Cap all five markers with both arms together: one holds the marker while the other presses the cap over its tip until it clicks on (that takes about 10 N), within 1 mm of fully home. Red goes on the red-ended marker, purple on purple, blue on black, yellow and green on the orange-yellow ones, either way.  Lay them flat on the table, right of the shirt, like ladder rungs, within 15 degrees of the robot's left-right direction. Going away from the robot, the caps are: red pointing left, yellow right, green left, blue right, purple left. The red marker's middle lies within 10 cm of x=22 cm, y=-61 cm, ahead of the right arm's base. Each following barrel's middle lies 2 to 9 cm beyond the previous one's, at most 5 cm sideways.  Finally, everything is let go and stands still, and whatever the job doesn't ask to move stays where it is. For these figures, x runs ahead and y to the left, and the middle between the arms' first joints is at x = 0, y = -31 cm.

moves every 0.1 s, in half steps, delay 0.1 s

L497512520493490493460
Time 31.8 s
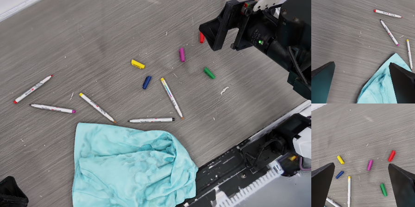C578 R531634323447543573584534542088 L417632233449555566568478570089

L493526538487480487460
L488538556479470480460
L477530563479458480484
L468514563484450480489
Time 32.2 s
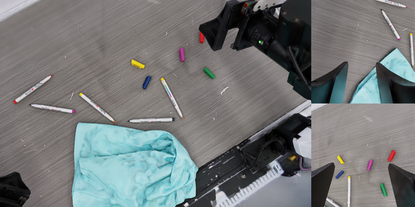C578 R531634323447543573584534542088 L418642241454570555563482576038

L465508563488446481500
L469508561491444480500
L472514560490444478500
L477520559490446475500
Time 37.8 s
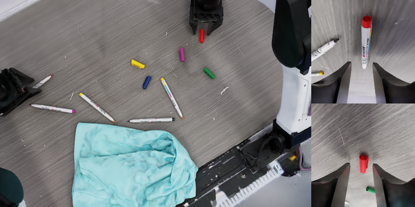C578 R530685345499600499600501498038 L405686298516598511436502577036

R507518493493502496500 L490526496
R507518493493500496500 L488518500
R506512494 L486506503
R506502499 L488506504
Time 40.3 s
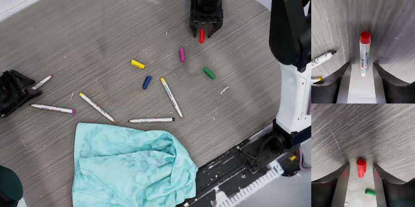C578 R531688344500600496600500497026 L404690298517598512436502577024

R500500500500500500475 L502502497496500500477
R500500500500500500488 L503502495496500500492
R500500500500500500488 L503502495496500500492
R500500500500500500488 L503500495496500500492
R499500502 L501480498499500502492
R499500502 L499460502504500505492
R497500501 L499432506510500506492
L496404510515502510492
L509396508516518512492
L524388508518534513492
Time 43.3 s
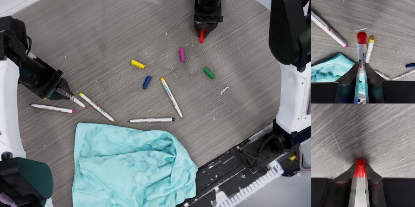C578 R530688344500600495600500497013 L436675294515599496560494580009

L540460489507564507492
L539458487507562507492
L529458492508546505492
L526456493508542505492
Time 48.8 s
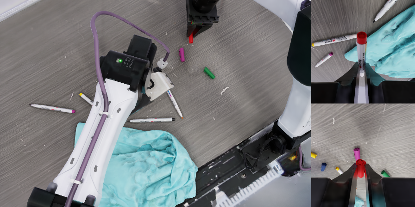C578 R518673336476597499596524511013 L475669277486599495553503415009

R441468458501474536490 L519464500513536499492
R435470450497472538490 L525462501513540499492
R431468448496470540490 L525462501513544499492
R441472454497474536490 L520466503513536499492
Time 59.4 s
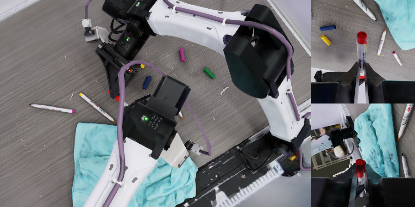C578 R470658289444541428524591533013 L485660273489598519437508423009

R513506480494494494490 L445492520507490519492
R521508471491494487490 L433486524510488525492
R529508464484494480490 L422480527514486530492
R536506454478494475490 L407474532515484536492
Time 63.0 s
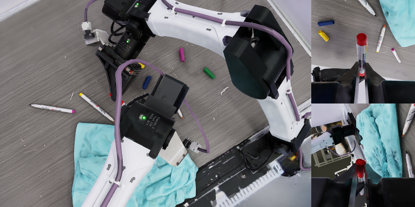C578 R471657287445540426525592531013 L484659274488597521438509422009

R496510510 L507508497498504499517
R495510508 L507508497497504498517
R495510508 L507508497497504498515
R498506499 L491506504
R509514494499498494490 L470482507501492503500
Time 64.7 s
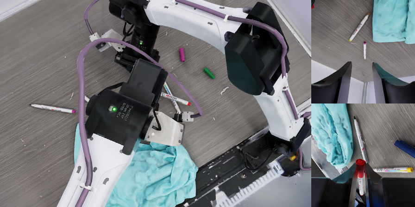C578 R490668295477576440516564575013 L475649270488598515487513402035

R601502497539458482490 L461492487503436492500
R594506497541456488490 L463502491503436492500
R589514501541456490490 L465512495501434491500
R587518505542456493490 L468522499498434492500
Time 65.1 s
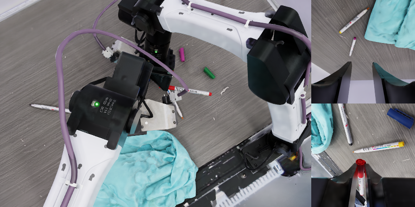C578 R504669295492589455502545589013 L471648270489598514519516403035

R584516510543456496490 L470528503498436492500
R580516512543456499490 L474530505498436492500
R579516514544456501490 L475528506500436493500
R576518514543456503490 L476524511503436492500
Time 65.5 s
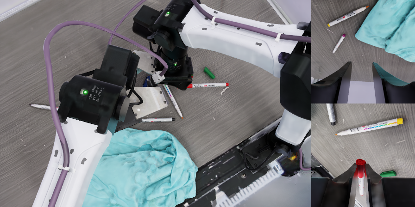C578 R515671296497596471487528595013 L468651271490599509542513410035

R573518515545456504490 L479524515504436493500
R572520517543456506490 L478524517504434493500
R570522516542456508490 L479524518504434493500
R575532516538456507490 L479524518504436493500
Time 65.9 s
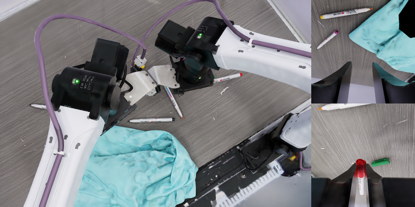C578 R526673297496600491468507594013 L466654273491599507566511425035

R578540515535454505490 L479524518504436493500
R556536512523464500490 L484518514503452495500
R548546506511474490490 L485518517503450495500
R539558501502480482490 L485520517503448495500
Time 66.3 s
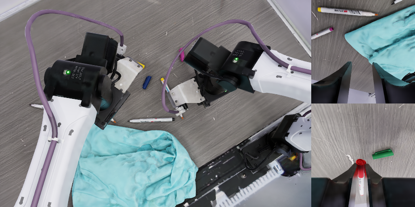C578 R537677298491599506450490586013 L464658276493600505584509446035

R543568492492486476490 L483524520504442493500
R547570482486490470490 L477526521504438493500
R535548486487494475490 L478526524504436493500
R526530488492496483490 L480524525503434495500
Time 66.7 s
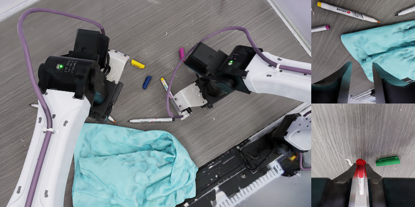C578 R540684298497600503445495583013 L462660278495600505594507466035

R525518487494498487490 L481524526503434495500
R525514487496500488490 L482526524503434495500
R525514487494500487490 L483528523503434495500
R526514485494500487490 L482528524503434495500
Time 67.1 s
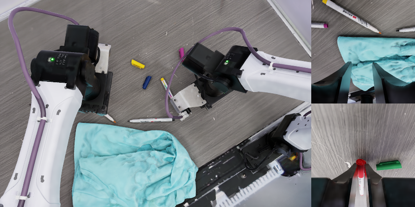C578 R540685298498600503444497582013 L460664282497600504600503497035

R526514485494500487490 L482530524503436495500
R523512486495500490490 L484532525503436495500
R516506489495500492490 L486534522503434495500
R509502494 L487536520503434495500
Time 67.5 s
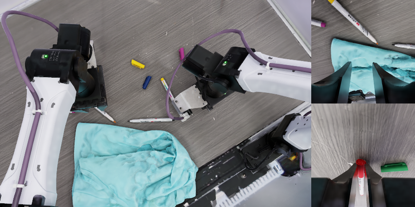C578 R542687297502600501443500582013 L458668285499600504597500524035

R505500496 L489540517500434496500
L488548511499434494500
L489554507496438495500
L489554503495442497500
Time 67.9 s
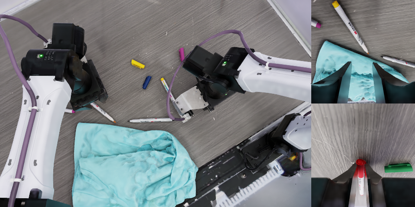C578 R543687296503600500443502582013 L458670288501600506588496547035

L489548503495450497500
L488536500496464500500
L487534499496468500500
L485536498496468500500
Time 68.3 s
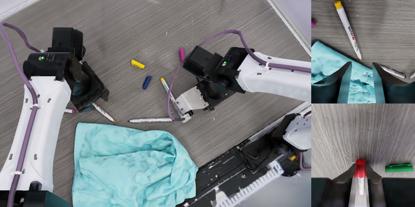C578 R543687296503600500443502582013 L458674289502600506577494563035

L486540496496466500500
L484542495496464500500
L484536495496472500500
L484528495496480502500
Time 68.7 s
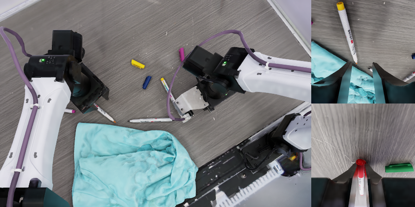C578 R543687296503600500443502582013 L457677290503600506569493572035

L484522495496486502500
L484522492495490504500
L483522489493492503500
L484522488493492503500
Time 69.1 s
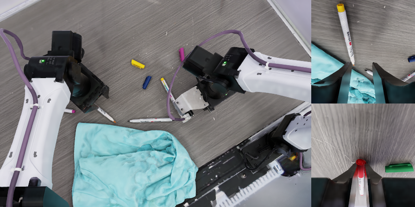C578 R543687296503600500443502582013 L457678290504600507565492575035

L486520489493494503500
L489514491495496504500
L493506496
hold
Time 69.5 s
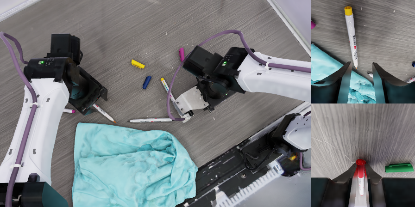C578 R543687296503600500443502582013 L456680289504600504563494577035

L496498500
L497496501
L497496501
L499496502
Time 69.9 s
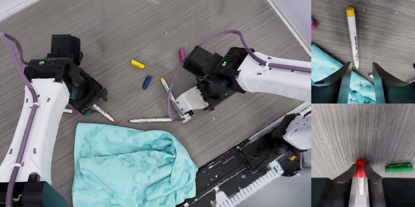C578 R543687296503600500443502582013 L455681289502600504563495577035

L502496501
L502496501
L502496501
L502496501
L502496501
L502496501
L502496501
L502496501
L502496501
L502496501
L502496501
L502496501
R500500500500500500520 L502496501
R500500500500500500520 L502496501
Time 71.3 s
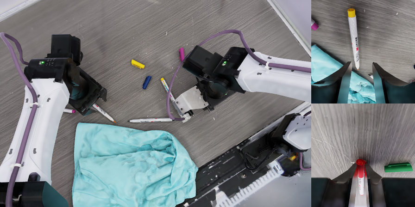C578 R543687296503600500443502582013 L455681289502600504563496578035

R500500500500500500519
hold
R491478506508502510500
R483456513513502520500
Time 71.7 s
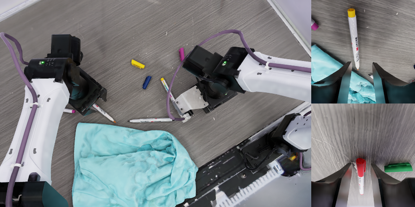C578 R543687296503600500443501582032 L455681289502600504563496578035

R475442522519516526500
R470436529520530529500
R476454527512544519506
R483472523504554512506
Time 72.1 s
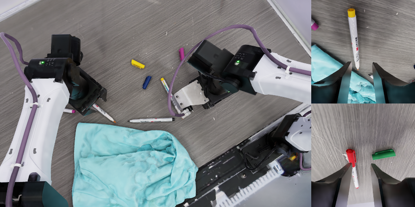C578 R539680299492599509449488585033 L455681289502600504563496578035

R491488518499558506505
R498498515493560503500
R500504512491562499500
R500504512492564502500
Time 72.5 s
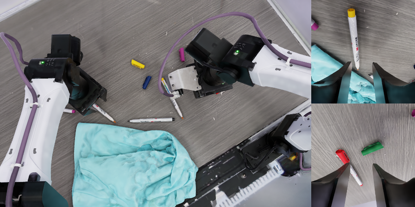C578 R537677303490599511472487595038 L455681289502600504563496578035

R497502512492564502500
R497502512493564503500
R494502513493564503500
R494502513492562505500
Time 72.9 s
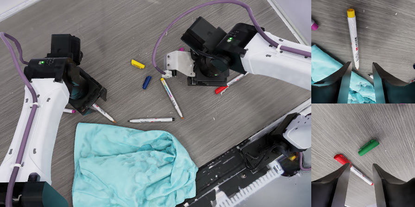C578 R536678306493599509499491600038 L455680289502600504563495577035

R495502511492562505500
R494502513492562505500
R492502509494562506500 L495512497498496499500
R492504509494562506500 L490524494494492499500
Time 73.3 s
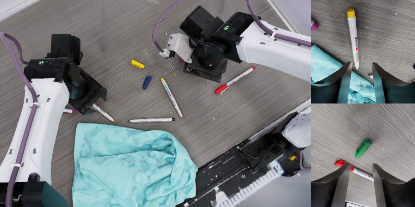C578 R534678310494599508530494595038 L455680289502600504563495577035

R494502506494548506500 L491524492494494499500
R492502505494544506500 L493534489491494499500
R492502505497538505500 L492542486489494498500
R491502504497536505500 L491548485487494499500
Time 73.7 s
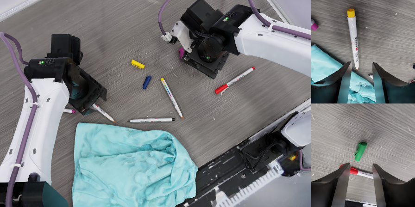C578 R534678311494599508550496587038 L455680289502600504563495578035

R493502503497530505500 L492550483485494498500
R491502506497530505500 L492556483485494498500
R491502506497530505500 L490556482485494498500
R490502508497532505500 L493554481485494498500
